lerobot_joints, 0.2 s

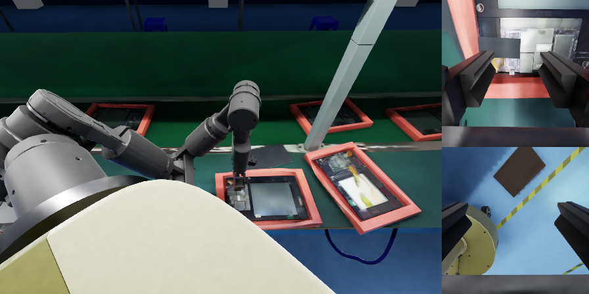R joints -49 60 87 -105 42 140 15, 462 -417 129, 2 1 -100, 3 -100 -1, 78. L joints -117 -96 129 -119 -20 142 -11, 416 286 76, 0 0 -100, -68 -73 0, 45. Torso joints 62. Base. Head 46 47. Camera 99 43 675, 48 48 -74, 71 -71 0
{"right_j1.pos": -49.2, "right_j2.pos": 59.8, "right_j3.pos": 86.7, "right_j4.pos": -105.4, "right_j5.pos": 42.2, "right_j6.pos": 140.0, "right_j7.pos": 15.4, "right_grip.pos": 100, "left_j1.pos": -116.6, "left_j2.pos": -95.7, "left_j3.pos": 129.0, "left_j4.pos": -119.0, "left_j5.pos": -20.1, "left_j6.pos": 141.9, "left_j7.pos": -10.9, "left_grip.pos": 57, "t1.pos": 62.0, "forward.pos": 0.0, "left.pos": 0.0, "turn_left.pos": 0.0, "pan.pos": 46.0, "tilt.pos": 47.0}

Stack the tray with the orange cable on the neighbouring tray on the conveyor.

{"right_j1.pos": -49.2, "right_j2.pos": 59.8, "right_j3.pos": 86.7, "right_j4.pos": -105.4, "right_j5.pos": 42.2, "right_j6.pos": 140.0, "right_j7.pos": 15.4, "right_grip.pos": 100, "left_j1.pos": -117.4, "left_j2.pos": -96.7, "left_j3.pos": 128.9, "left_j4.pos": -116.3, "left_j5.pos": -19.7, "left_j6.pos": 140.9, "left_j7.pos": -13.2, "left_grip.pos": 59, "t1.pos": 62.0, "forward.pos": 0.0, "left.pos": 0.0, "turn_left.pos": 0.0, "pan.pos": 46.0, "tilt.pos": 47.0}
